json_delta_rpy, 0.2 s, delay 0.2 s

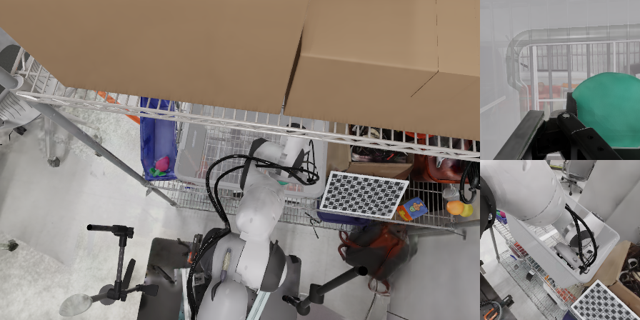R 652 -162 44, -26 -2 -97, 0 100 -2, 60. Camera 324 -40 1328, 28 5 -96, 17 -99 0

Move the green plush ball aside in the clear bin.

{"arm": {"position": {"x": 0.1, "y": -0.5, "z": -5.8}, "grip": 0.23}}
